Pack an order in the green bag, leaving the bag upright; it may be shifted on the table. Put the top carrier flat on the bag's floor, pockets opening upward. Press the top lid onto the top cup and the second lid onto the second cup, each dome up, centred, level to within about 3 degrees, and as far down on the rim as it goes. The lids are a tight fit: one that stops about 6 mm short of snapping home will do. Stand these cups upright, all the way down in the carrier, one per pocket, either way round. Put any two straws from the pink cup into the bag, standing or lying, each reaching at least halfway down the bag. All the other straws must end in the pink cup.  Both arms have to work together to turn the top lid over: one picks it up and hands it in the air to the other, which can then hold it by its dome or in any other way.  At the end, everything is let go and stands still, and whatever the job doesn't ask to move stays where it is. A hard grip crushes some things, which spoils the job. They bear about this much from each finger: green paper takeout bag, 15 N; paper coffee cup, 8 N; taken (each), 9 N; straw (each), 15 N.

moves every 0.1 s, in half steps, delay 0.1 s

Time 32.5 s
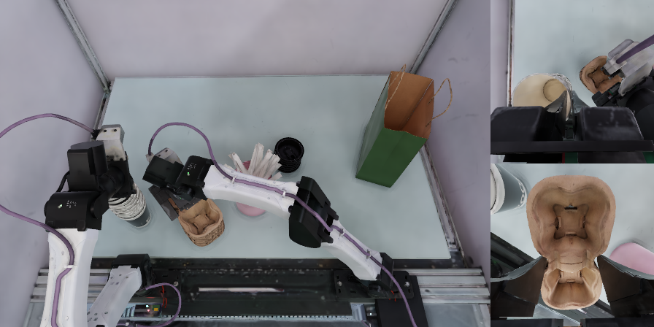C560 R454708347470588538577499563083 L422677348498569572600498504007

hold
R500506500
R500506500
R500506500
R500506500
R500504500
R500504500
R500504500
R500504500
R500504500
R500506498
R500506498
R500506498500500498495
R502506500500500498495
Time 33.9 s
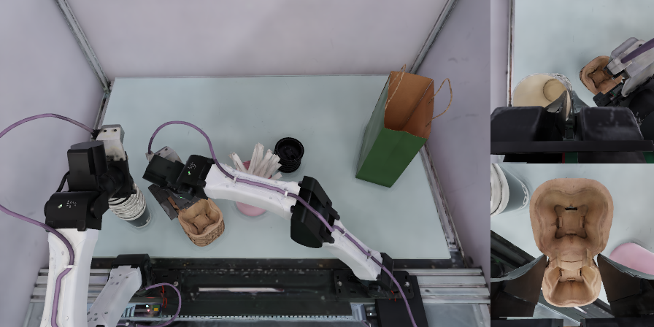C560 R454707347469587538577500563083 L422677348498569572600498504007

R502504502500500500494
R502504502500500500494
R500504500500500500495
R498498500500500500494
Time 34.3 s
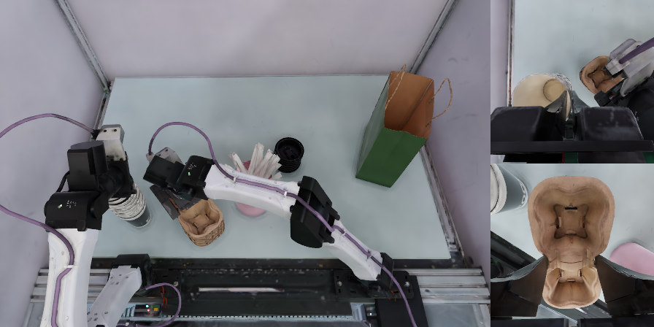C560 R454708347470588538577500563075 L422677348498569572600498504007

R502498500500500500494
R502498500500500500494
R504498501500500498494
R502498498500500498494
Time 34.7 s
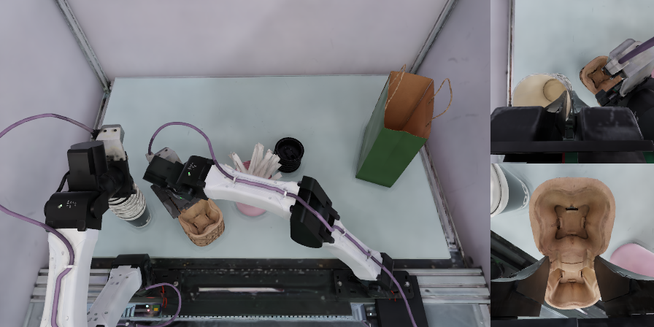C560 R454708347469587537577500563068 L422677348498569572600498504007

R504498501500500498495
R504498501500500498495
R504498501500500498507
hold
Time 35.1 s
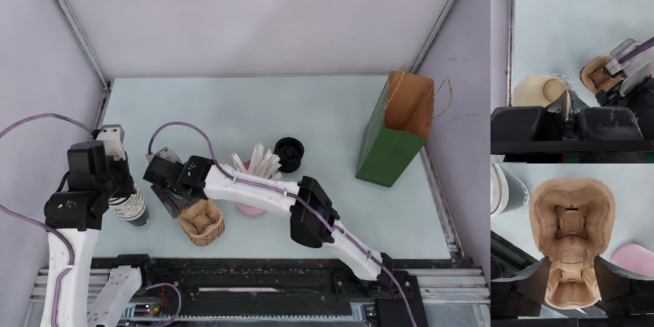C560 R454708347469587537577500563068 L422677348498569572600498504007

hold
hold
hold
hold
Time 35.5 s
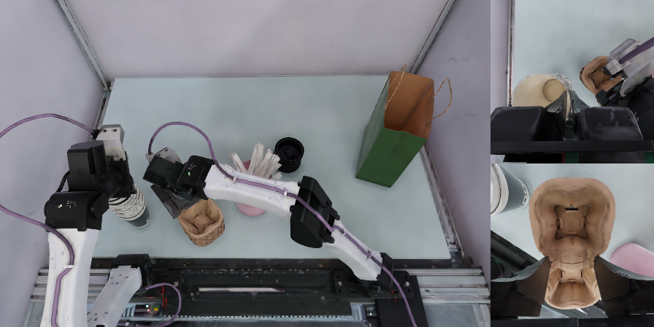C560 R454707347469588537577500563068 L422677348498569572600498504007

hold
hold
hold
hold
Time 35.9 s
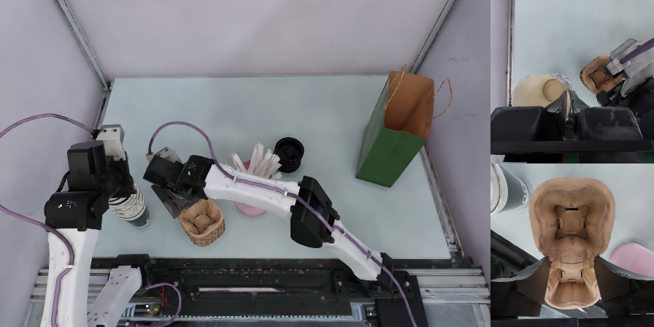C560 R455707347470588537577500563068 L422677348498569572600498504007

R500492502
R500484502
R500484502
R498496502
R498510502
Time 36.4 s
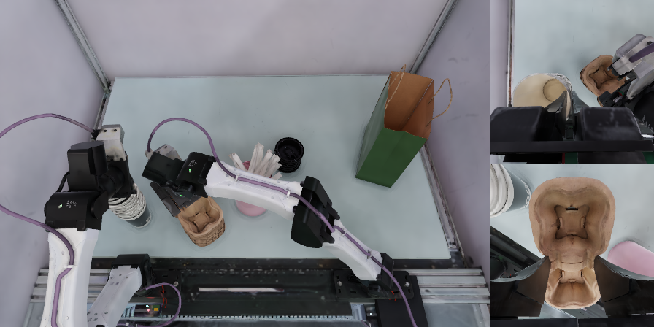C560 R455704347469587538577500563068 L422677348498569572600498504007

R498512502
R495512503
R493512503
R493510505
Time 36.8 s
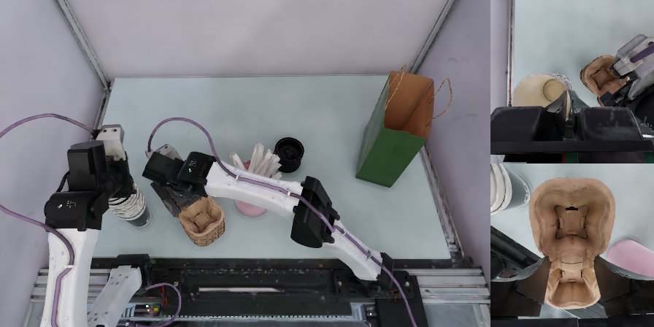C560 R455704347470588537577500563068 L422677348498569572600498504007

R491510502
R493510505
R491508502
R495502503
R496498501
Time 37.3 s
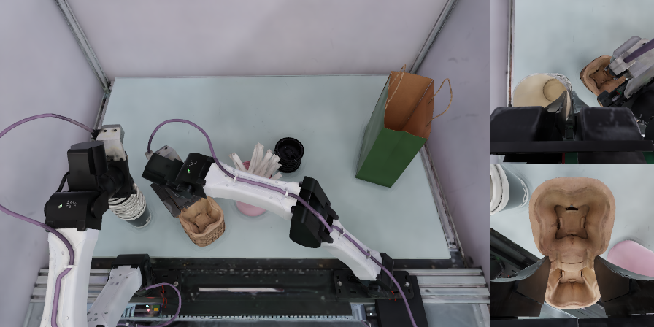C560 R455705347471588537577499563068 L422677348498569572600498504007

R496496501
hold
hold
hold
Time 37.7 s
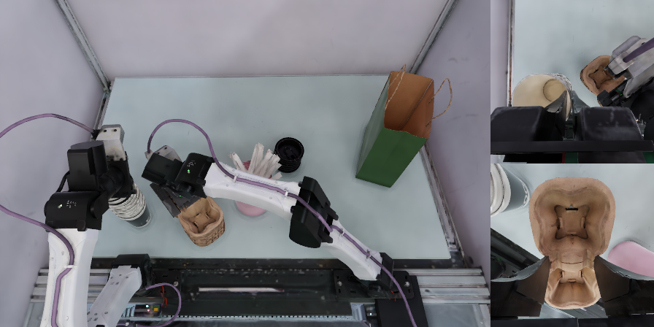C560 R455705347470588537577499563068 L422677348498569572600498504007

R500504502
R500510502
R500510500
R502512498500500498514
R505510497500500498510
R504508499500500498507
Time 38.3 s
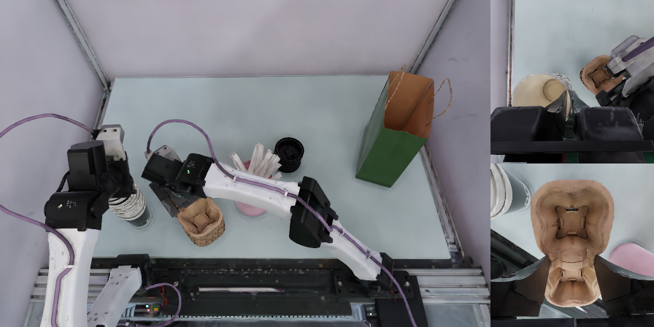C560 R454705347469587538577500563074 L422677348498569572600498504007

R509510498
R511508496
R509508496
R507500497
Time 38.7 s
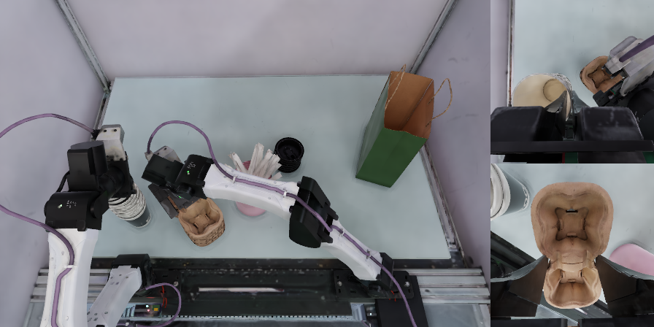C560 R454707348470587538578499563077 L422677348498569572600498504007

R502494498
R502494498
R502494498
R502494498
R502494498
R502492498
R502492498
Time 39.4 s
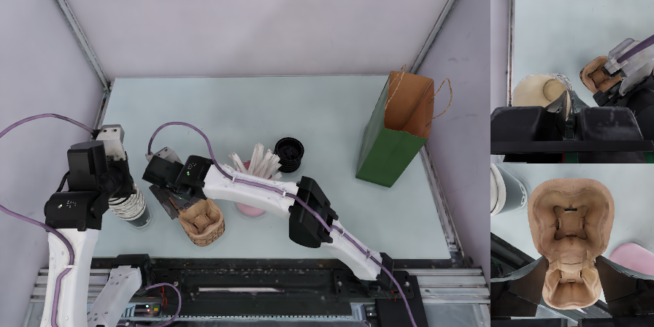C560 R454708347471588538578499563077 L422677348498569572600498504007

R500492498
R500492498
R500490500
R500490500
R500492500
R500492500
R500496500
hold
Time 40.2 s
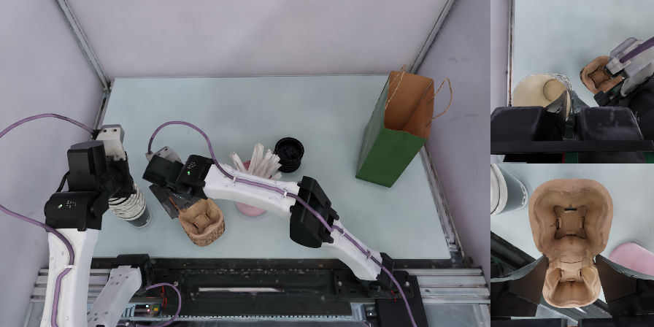C560 R454707347470587538578499563077 L422677348498569572600498504007

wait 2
R500500500500500500495
R500500500500500500495
R500500500500500500494
R500500500500500500494
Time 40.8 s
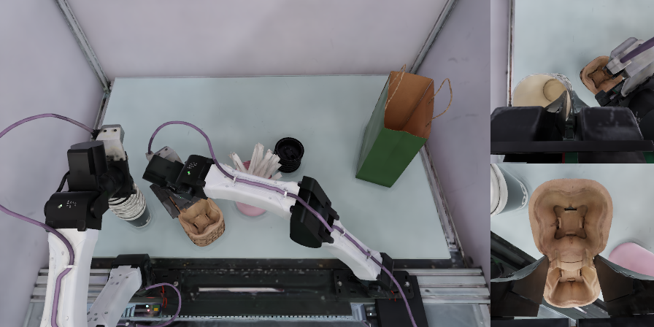C560 R455707347470587538578499563073 L422677348498569572600498504007

R500500500500500500494
R500500500500500500494
R500500500500500500494
R500500500500500500495
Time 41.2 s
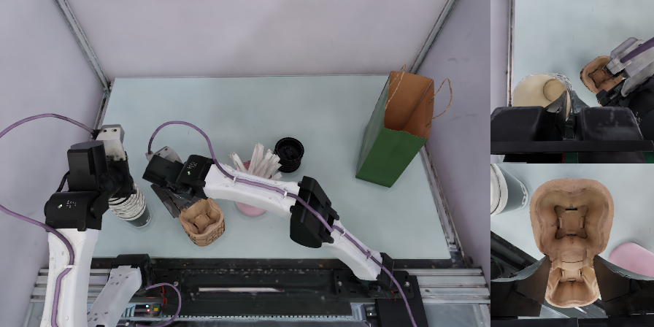C560 R454707347470587538577499563068 L422677348498569572600498504007

R500500500500500500495
R500488500500500500507
R500474500
R500474500
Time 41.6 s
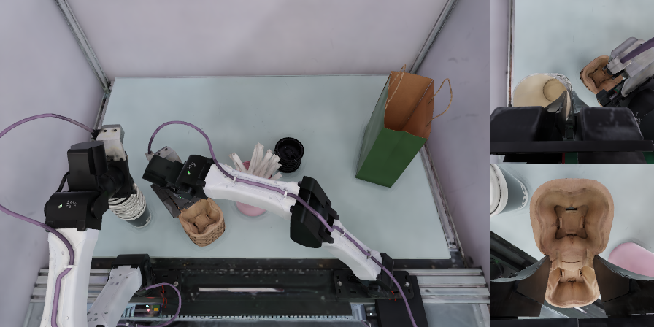C560 R455706347470587538577499563068 L422677348498569572600498504007

R500486500
R502510498
R504518499497500495500
R500518500
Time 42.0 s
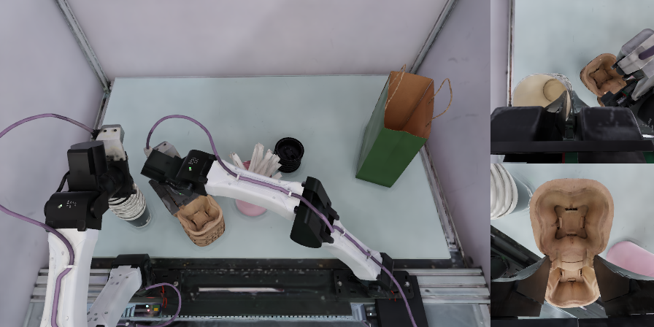C560 R454701347469587539577500563068 L422677348498569572600498504007

R498516500
R498516500
R498516500
R498516500
R498516500
R498514500
R498514500
R498514500
R498514500
R498510500
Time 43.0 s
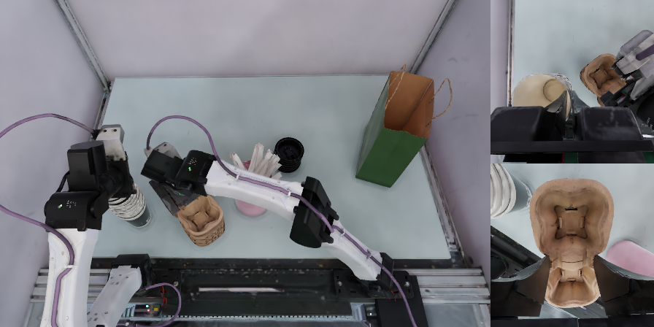C560 R455702347469587538577500563068 L422677348498569572600498504007

R498506500
hold
R496498499
R496496499
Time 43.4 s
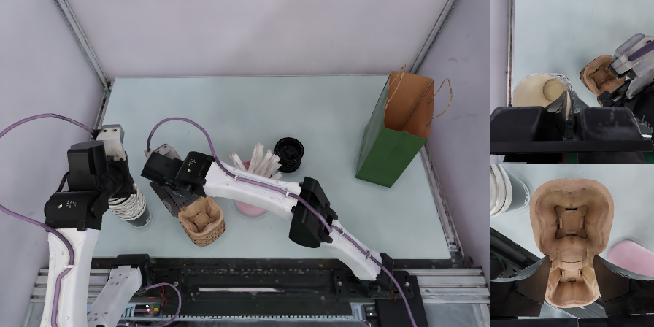C560 R455704347470588538577499563068 L422677348498569572600498504007

R498496500
R500496500
R500496500
hold
R500496500
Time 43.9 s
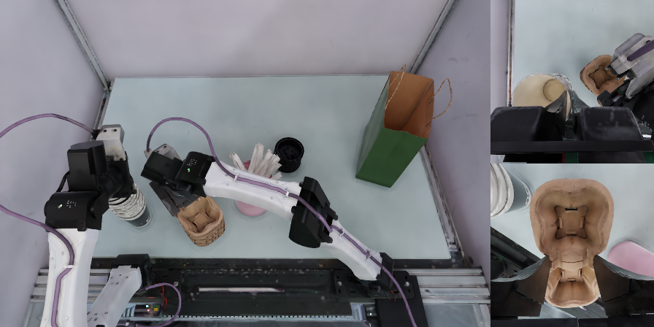C560 R454704347470587538577500563068 L422677348498569572600498504007

R500496500
R500502500
R500508498
R502512498
R502506500500500500514
R500494500502500502510
R502486500502500502507
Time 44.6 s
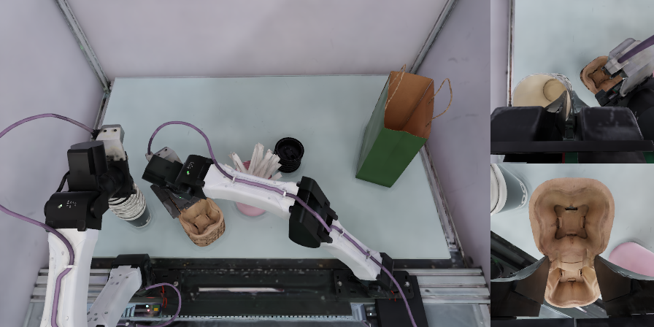C560 R455707347471588537577499563074 L422677348498569572600498504007

R500486498
R502484500
R502484500
R502484500
R502484500
R502486500
R502486500
R502486500
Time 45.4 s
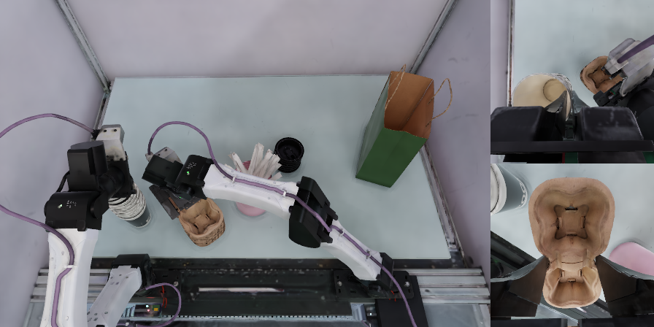C560 R455707347471588537577499563077 L422677348498569572600498504007

R500488500
R500494500
hold
hold
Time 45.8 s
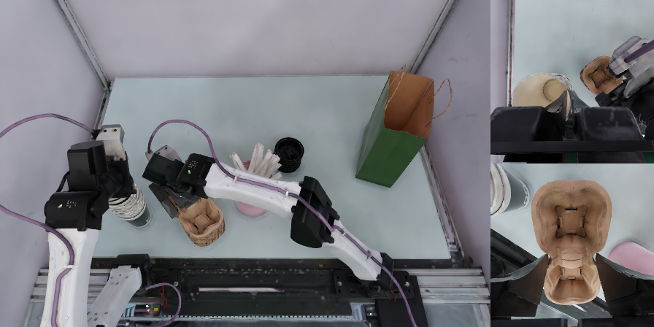C560 R455705347469587538577500563077 L422677348498569572600498504007

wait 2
R500504500
R500504500500500500495
R500504500500500500495
R500504500500500500494
R500504500500500500494
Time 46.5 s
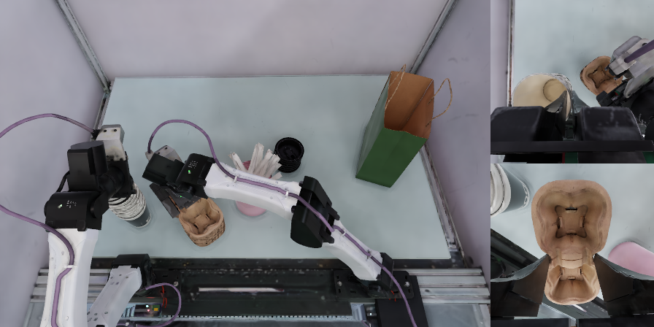C560 R455705347469587538577500563073 L422677348498569572600498504007

R500504500500500500495
R500502500500500500494
R500502500500500500494
R500502500500500500495
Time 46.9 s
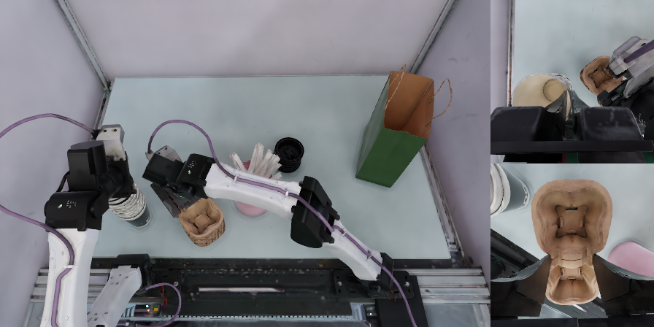C560 R455706347469587538577500563068 L422677348498569572600498504007

R500502500500500500495
R500494500500500500507
R500486500
R500480500
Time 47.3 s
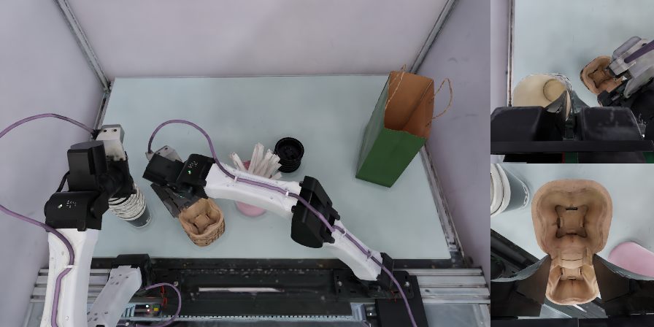C560 R455706347469587538577500563068 L422677348498569572600498504007

R500472500
R500476500
R502488500
R506504499497500493500
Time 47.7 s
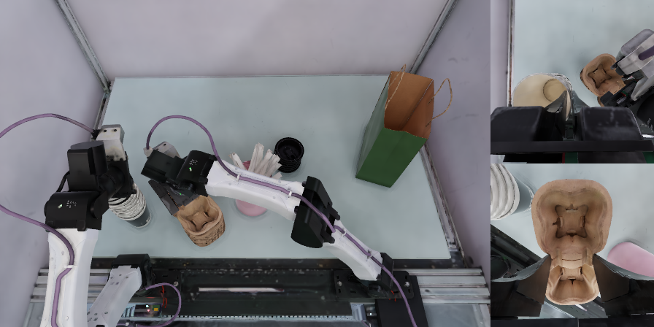C560 R454701347467586539577501563068 L422677348498569572600498504007

R506512499497500493500
R504512499497500493500
R502516500499500494500
R502514500
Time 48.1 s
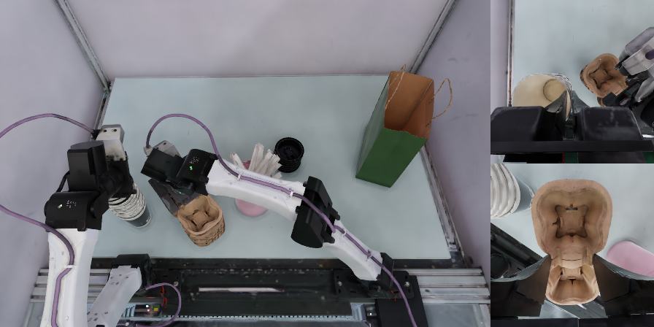C560 R454700347467586539577501563068 L422677348498569572600498504007

R502518500
R502520500
R502512500
hold
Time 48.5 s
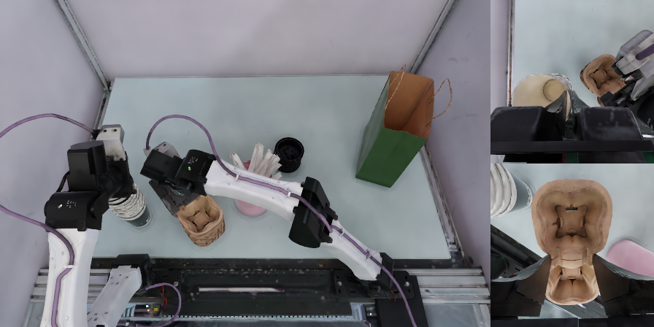C560 R455702347470587538577500563068 L422677348498569572600498504007

R500496500
R500496502
R500494502
R500494502
R500496502
R498496500
R498496500
R498496500
R498496500
R498472500
R498446500503500505500
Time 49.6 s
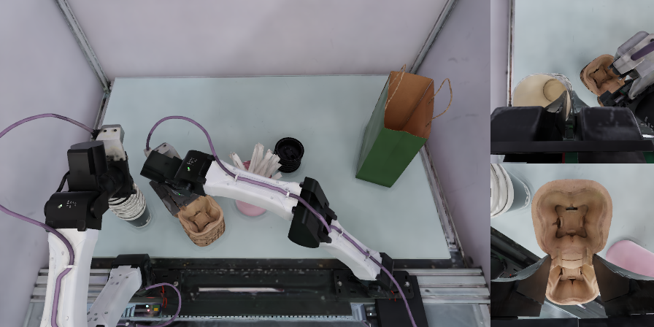C560 R455702347470588538577499563068 L422677348498569572600498504007

R498424500509500508500
R507430497511500506500
R511440494513500505500
R512434492515500505500
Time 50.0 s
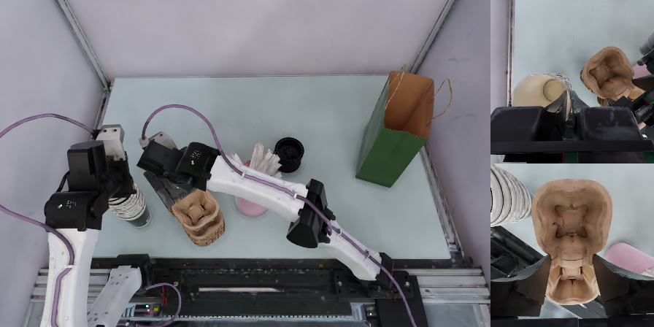C560 R453692348465584542578501563068 L422677348498569572600498504007

R509436494513500509500
R509438496509500508500
R508446500506500509500
R508458500505500507500
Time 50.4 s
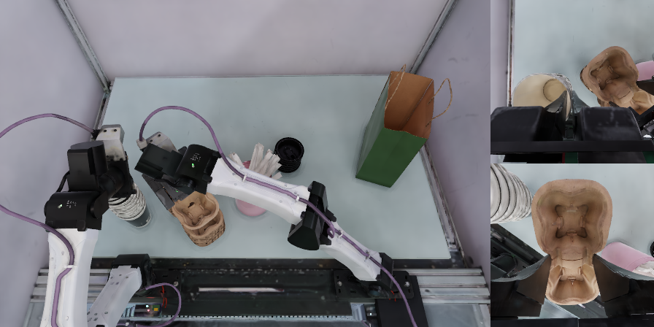C560 R453688347464581546577499563068 L422677348498569572600498504007

R509472498
R509476498
R507478497
R504484499
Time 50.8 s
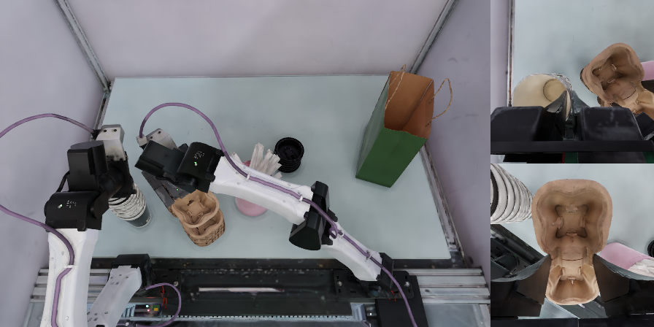C560 R454685347463580547577499563068 L422677348498569572600498504007

R502492498
hold
R498508500
R498506500
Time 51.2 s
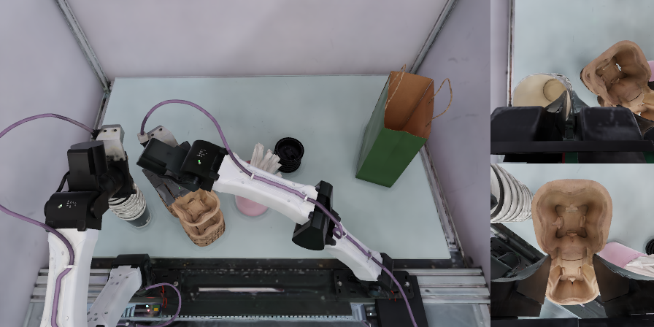C560 R454683347462579547577500563068 L422677348498569572600498504007

R498506500
R496504499
R496504499
R496502499
R496504499
R498502500
R498502502
R498502502
hold
R510462520504506509500 L498462500
R525420538511510518500 L498426500
